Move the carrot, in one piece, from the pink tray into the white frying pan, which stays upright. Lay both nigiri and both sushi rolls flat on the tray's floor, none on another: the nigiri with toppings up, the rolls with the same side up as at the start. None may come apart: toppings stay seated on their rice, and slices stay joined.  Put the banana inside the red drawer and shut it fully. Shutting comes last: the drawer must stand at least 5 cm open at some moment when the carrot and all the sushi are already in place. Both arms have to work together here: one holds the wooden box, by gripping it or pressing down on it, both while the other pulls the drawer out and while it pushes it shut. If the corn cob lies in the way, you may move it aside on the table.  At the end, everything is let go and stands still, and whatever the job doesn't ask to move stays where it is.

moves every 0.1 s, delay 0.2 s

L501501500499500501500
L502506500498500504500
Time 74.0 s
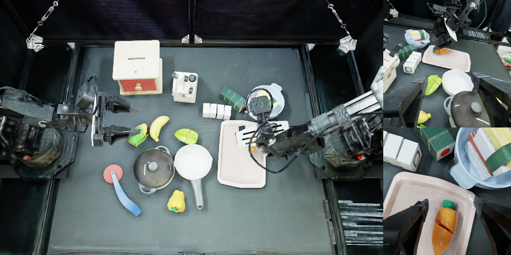C567 R550713343493578562597492521060 L467672328598519506510480403060

L505510499495499507500
L509512501493498511500
L511515500490497514500
L512519502488496517500
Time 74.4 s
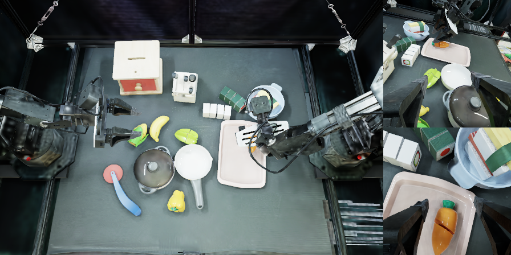C567 R550713343493578562597492521060 L467676328596527506512477404060

L511521503486494520500
L509523506486492523500
L506525506485491525500
L503524507485488526500
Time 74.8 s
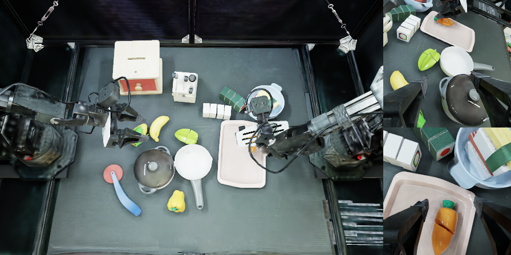C567 R550713343494578562597492521060 L470686327587549504524465409060

L500525508486485527500
L497522510488485528500
L493520512489484528500
L490516513490482527500
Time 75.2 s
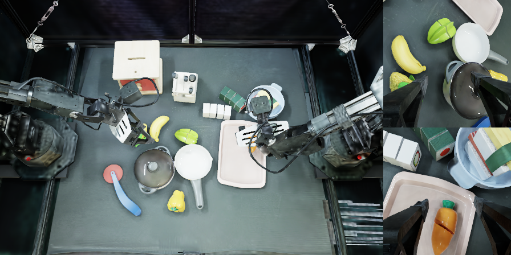C567 R550713343494578562597492521060 L470696329568573503546460421060

L488512513492482526500
L487509513494482525500
L487506513495483524500
L489502512497484521500
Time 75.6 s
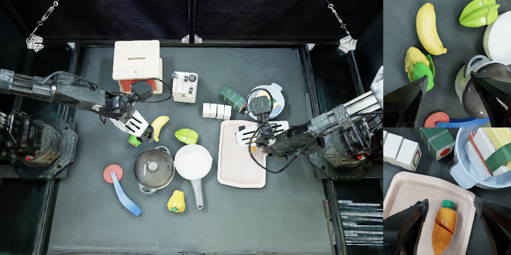C567 R550713343494578562597492521060 L465704331538593502574471439060

L490499511498486518500
L492497509499488514500
L494495508500491510500
L497494507500494506500
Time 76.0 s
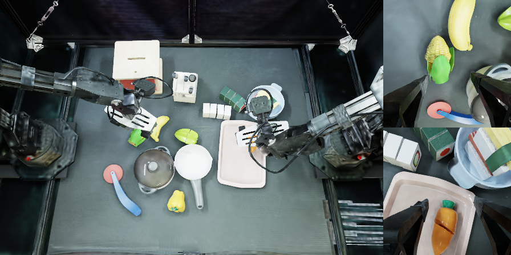C567 R550713343494578562597492521060 L459708335507600501590494458060

L501494505500497502500
L502494504
L504494504
L504495503
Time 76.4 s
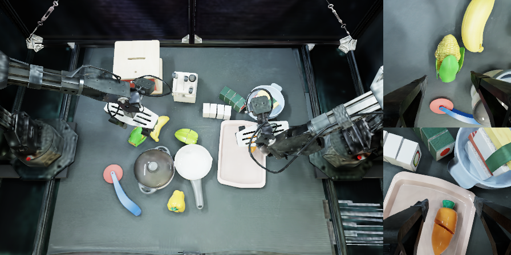C567 R550713343493578562597492521060 L457708336498600500593502463060

L504495503
L503495502
L502496502
L501497501
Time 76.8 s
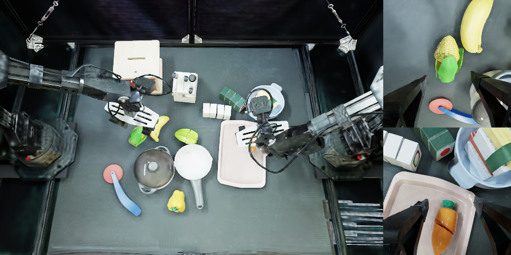C567 R550713343493578562597492521060 L458708336499600500593501464060

L501497501
L501498501
L501498501
hold
hold
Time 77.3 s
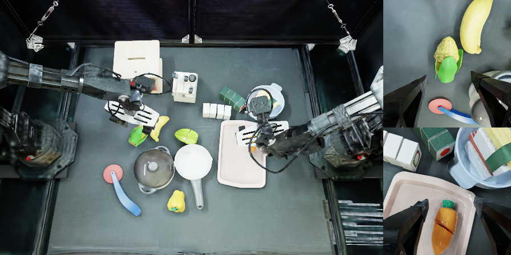C567 R550713343493578562597492521060 L458707337499600500593501464060

hold
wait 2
L498502496501503500500
L497504493500506500500
L497519493500506500500
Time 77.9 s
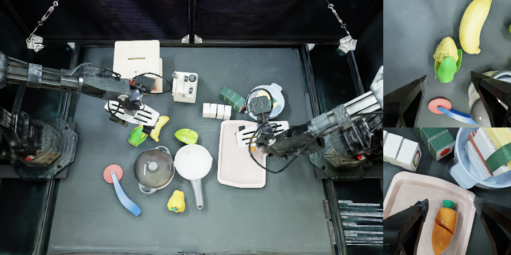C567 R550713343493578562597492521060 L458707337500600501593500464060

L496535493500504501500
L494540495500502502500
L493538495499502503500
L493525495499502503500
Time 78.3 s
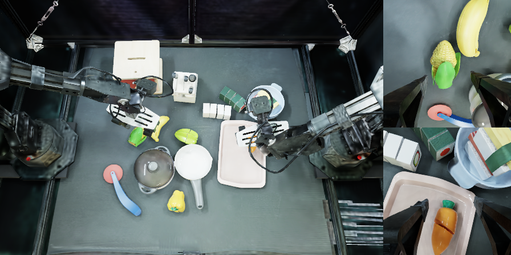C567 R550713343493578562597492521060 L459712336503600502592498461060

L493516496500502503500
L492510495500502503500
L492509496500501503500
L493508495499501503500
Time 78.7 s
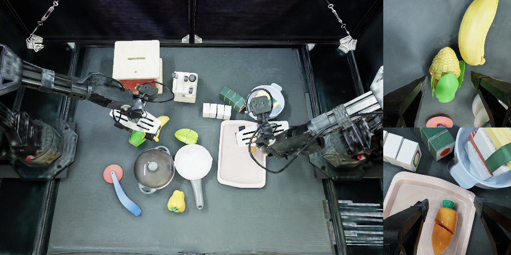C567 R550713343493578562597492521060 L459718336503600502592498460060

L492508495499501503495
L494506496499501503495
L497503497
L498502499
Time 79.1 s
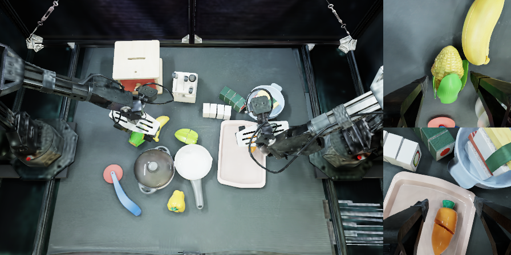C567 R550713343494578562597492521060 L458719336501600501592500460057

hold
hold
L500500500500500500483
L500500500500500500483
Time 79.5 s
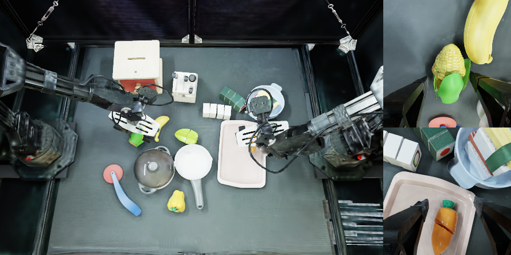C567 R550713343494578562597492521060 L458720335500600501591500460056

L500500500500500500490
L500500500500500500491
L500500500500500500491
L500500500500500500491
L500487500
L500474500
L502462500
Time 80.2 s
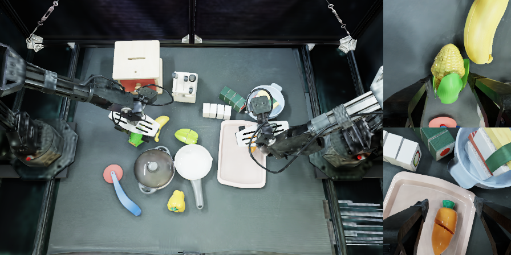C567 R550713343494578562597492521060 L457720335499600501591501460048

L506456501501500497490
L507469501501500497490
L507482501501500497490
L507490501500499496490
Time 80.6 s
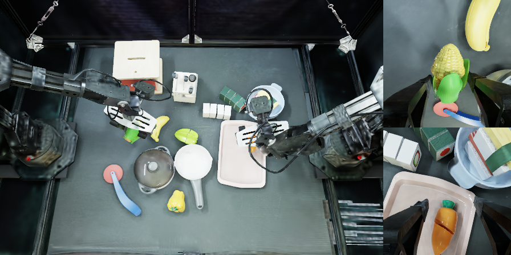C567 R550713343494578562597492521060 L456711335497600500591503459048

L507491501500500496490
L507491501500499496490
L506494501
L504497501
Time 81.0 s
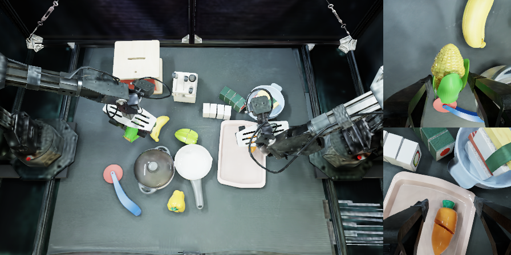C567 R550713343494578562597492521060 L456708335498600501591502459048

L502498501
hold
hold
hold
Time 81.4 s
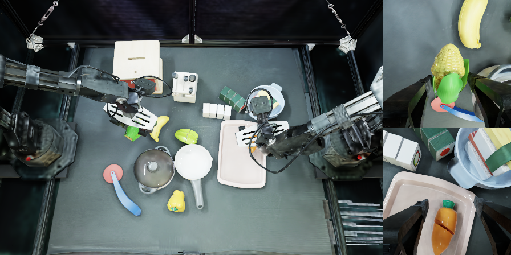C567 R550713343494578562597492521060 L457707335500600501591500459048

hold
L492500501500498501490
L475500501500491501490
L452502501500482501490
L436507500500477501490
L436510500500478501490
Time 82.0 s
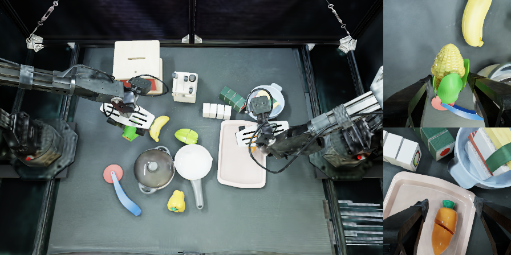C567 R550713343494578562597492521060 L453706334501600501594499465048

L451512499500484502490
L471510499500492503490
L485508500500497503490
L491507500500498503490
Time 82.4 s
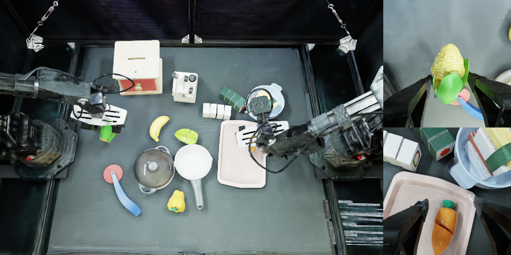C567 R550713343494578562597492521060 L436707334503600501599498487048

L493506501500499503490
L493506501500499503490
L494506501500499503490
L494505500499499503490
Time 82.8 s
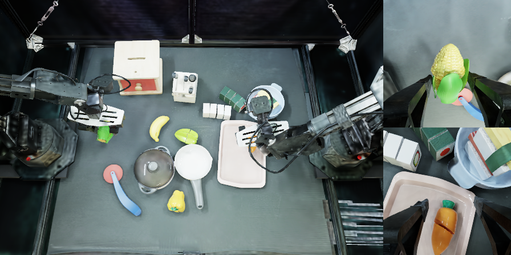C567 R550713343494578562597492521060 L435707334502600501599498489048

L497504501
L497503500
L498502499
hold
